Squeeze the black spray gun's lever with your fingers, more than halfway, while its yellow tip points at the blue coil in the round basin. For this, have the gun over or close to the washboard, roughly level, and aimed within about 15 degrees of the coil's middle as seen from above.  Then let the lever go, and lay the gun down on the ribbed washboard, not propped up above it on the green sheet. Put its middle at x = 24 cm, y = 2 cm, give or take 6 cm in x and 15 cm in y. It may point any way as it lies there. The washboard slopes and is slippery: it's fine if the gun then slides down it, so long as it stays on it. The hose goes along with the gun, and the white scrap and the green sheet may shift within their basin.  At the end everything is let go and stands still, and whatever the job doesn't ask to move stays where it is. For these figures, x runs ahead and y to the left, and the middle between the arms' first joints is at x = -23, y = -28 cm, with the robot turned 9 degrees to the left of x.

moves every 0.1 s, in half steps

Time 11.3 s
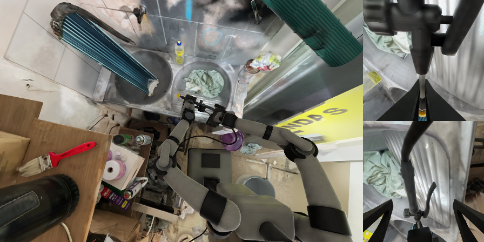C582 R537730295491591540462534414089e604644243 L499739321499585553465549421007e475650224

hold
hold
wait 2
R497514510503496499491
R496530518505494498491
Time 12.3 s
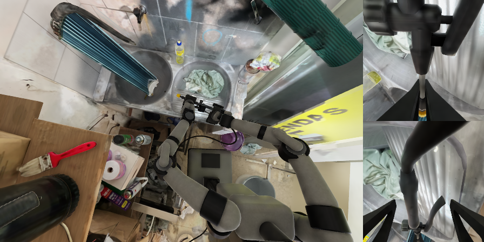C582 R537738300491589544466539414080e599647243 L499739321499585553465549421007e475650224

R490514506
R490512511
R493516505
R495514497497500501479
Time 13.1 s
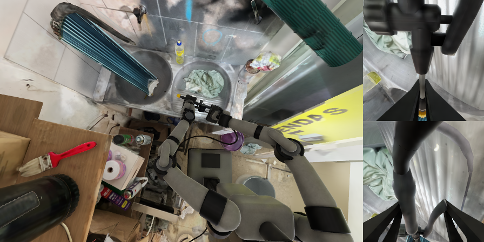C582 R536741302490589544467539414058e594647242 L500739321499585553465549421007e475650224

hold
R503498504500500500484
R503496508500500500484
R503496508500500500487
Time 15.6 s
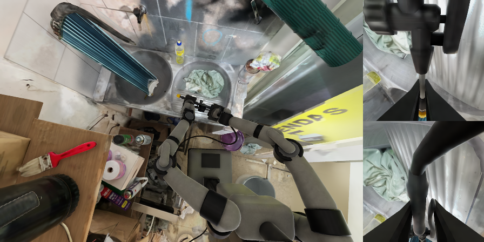C582 R537740305491589544466539414030e592645242 L500739321499585553465549420007e475650224

R495502493500500500514
R493504488500500500511
R493504488500500500540
R496504489500502500539
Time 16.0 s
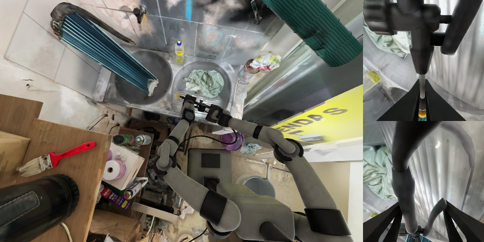C582 R535740302489590543467538413067e593644242 L499739321499585553465550420007e475650224

R506480487500502500527
R516456486501504498507
R521456499504504497500 L500512496489496504494
R519470511505504498500 L497520492476492508494
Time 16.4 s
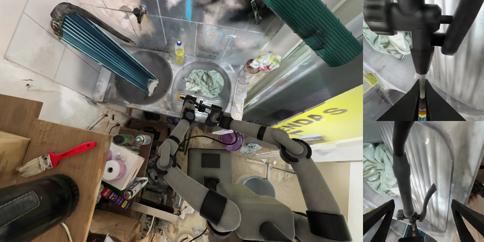C582 R534735297488590542468537413084e596640242 L499740320498586551465547419007e475651224

R521482512504504497500 L499522493472490511494
R517482511 L499518497475490510494
R515480510 L500518496473490509494
R513480509 L500520496473488509494
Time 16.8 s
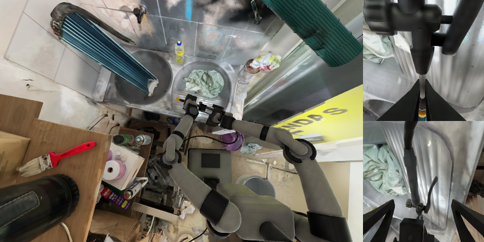C582 R536732296489590542468537413084e597637241 L498746318487595528470523408007e481653230

R515482510 L501516498476490508494
R514484512503504499500 L505512498480494508494
R514486512 L504510497484494506494
R512490512 L502504501492496503494
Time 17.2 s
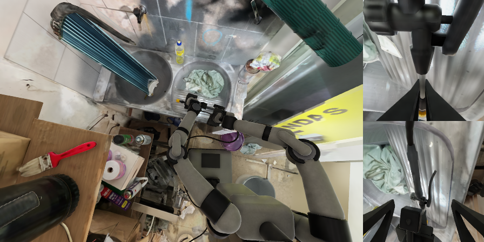C582 R536730296489590542468537413084e599636241 L498749317481597515474510404007e487655234

R510490512 L499502502492498503494
R511490510 L495508496489496504494
R511488510 L499508497489496504494
R511488510 L502510496488496505494
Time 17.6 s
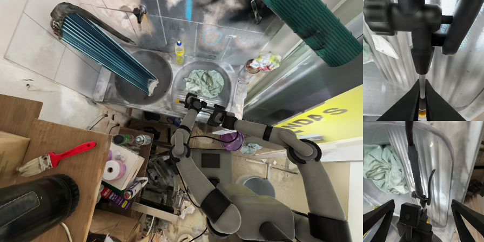C582 R537729296489590542468537413084e599635241 L498750316478597508476503403007e490656236

R511490510 L502510496488496505494
R511492510 L502506496493498501494
R510494512503504499500 L503502499
R511494514504504497500
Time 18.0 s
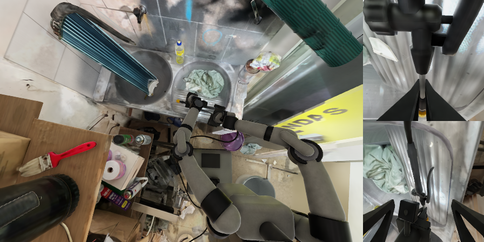C582 R537729295489590542468537413084e599634241 L499751317477597505477499403007e493657237

R509496513504504497500 L497502496
R509496513504504500500 L497502496
R506496510
R505498507
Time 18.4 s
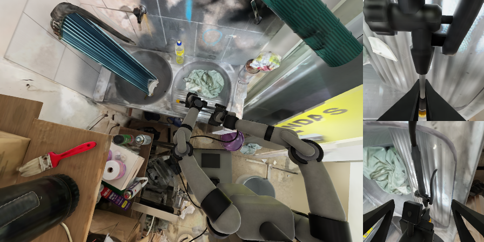C582 R538728297490590543467538414084e600634241 L498751316476597504477499403007e493657237

hold
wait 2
L500504500498502499494
L500506500494502499494
L500510500494502499494
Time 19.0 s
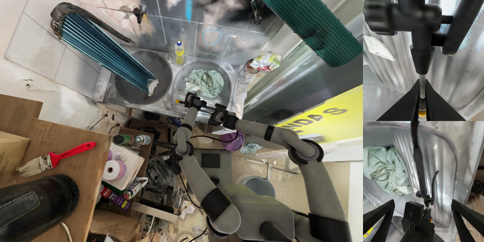C582 R538728297490589544467538414084e600634241 L497752316477597502477496403007e493657238

L506510501495504497494
L507510499
L503508499
L502508501
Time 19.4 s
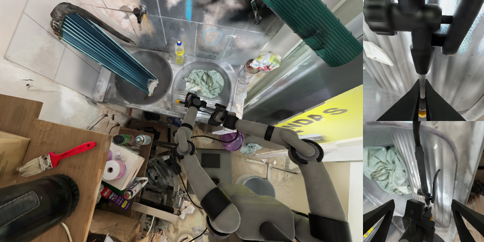C582 R538728297490589544467538414084e600634241 L498753316478598500476494403007e495658239

L502508501
L502510501
L503512499
L501514498
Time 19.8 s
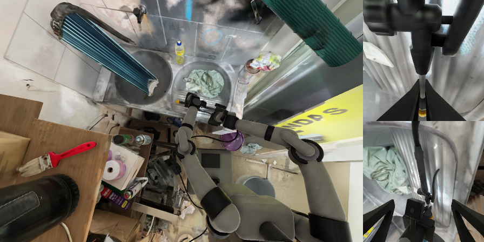C582 R538728297490589544467538414084e600634241 L498754316478598499476494403007e496659239

L501514498
L503514499
L503514499
L500500500
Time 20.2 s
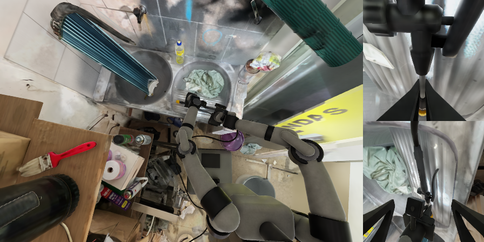C582 R538728297490589544467538414084e600634241 L498755317478598500476494403007e496660239

L500500500
hold
hold
L502502501500500500524
L502502501500500500524
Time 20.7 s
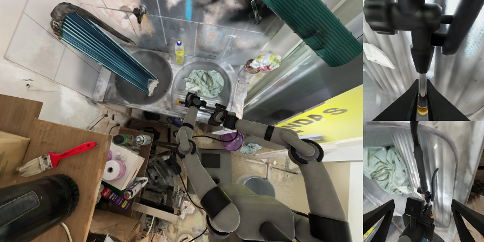C582 R538728297490589544467538414084e600634241 L498755317478598500476495403019e497660239

L500502500500500500518
L499504497
L499504497
L499504497
L499504497
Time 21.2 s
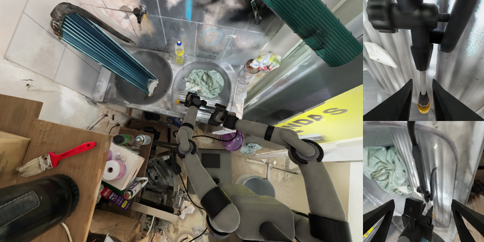C582 R538728297490589544467538414084e600634241 L498754318478598500476495403028e496659239

L504486497500500500531
L508468497500500500531
L499442497500498500518
L482418505
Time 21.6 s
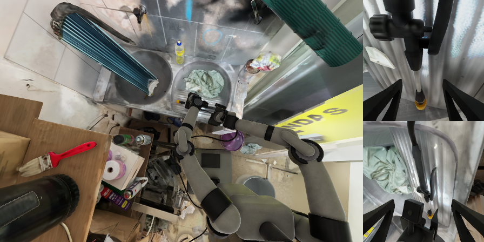C582 R538728297490589544467538414084e600634241 L500750315479598498475493404059e493656238

L471398515
L472394517
L484436510
L496476505
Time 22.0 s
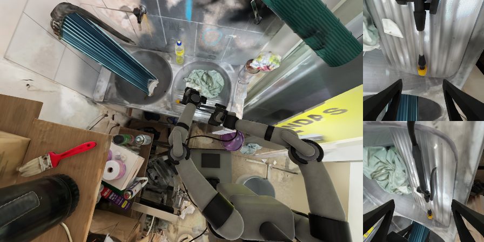C582 R538728297490589544467538414084e600634241 L495734318478597501476496403059e489647236

L503498499
L504498497
L503496499
L502496501
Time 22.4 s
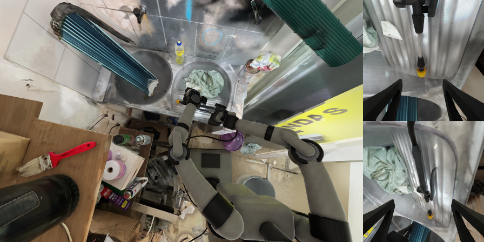C582 R538728297490589544467538414084e600634241 L496734317478598500476495403059e488647236

L501496503
hold
hold
hold
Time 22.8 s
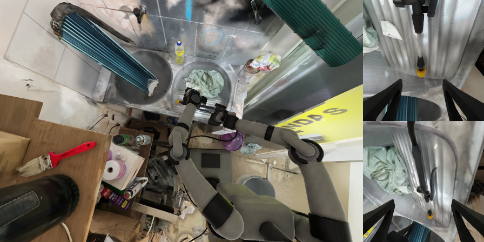C582 R538728297490589544467538414084e600634241 L496734317478598500476495403059e488647236

hold
hold
hold
hold
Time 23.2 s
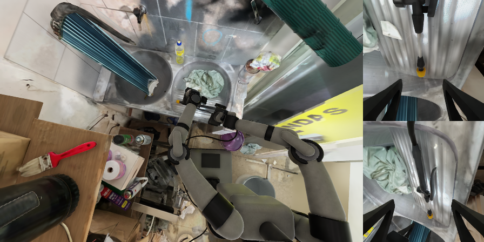C582 R538728297490589544467538414084e600634241 L496734317478598500476495403059e488647236

hold
hold
hold
hold
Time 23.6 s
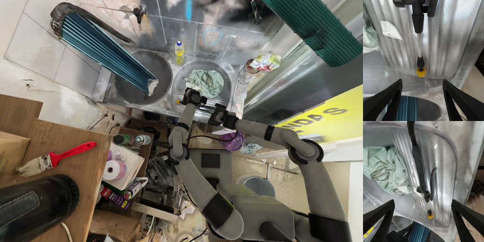C582 R538728297490589544467538414084e600634241 L496734317478598500476495403059e488647236

done
